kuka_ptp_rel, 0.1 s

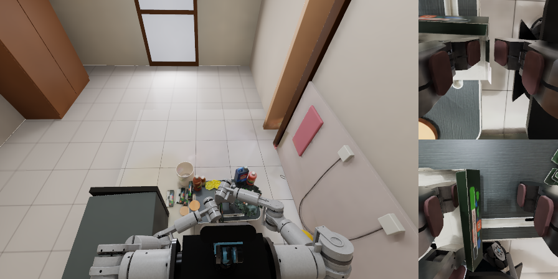R joints 147 -102 3 47 58 -77 -118, 482 -103 16, 0 -4 -100, -2 -100 4, 101. L joints -101 -110 155 -75 -6 87 21, 355 -48 25, 0 -20 -98, -100 -1 0, 24. Camera -86 66 1549, 65 -3 -76, -3 -100 2

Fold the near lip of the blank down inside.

R: GRIP(100.7)
L: PTP_REL {A1 0.02, A2 0.00, A3 -0.01, A4 0.05, A5 0.01, A6 -0.02, A7 -0.03}
L: GRIP(22.2)
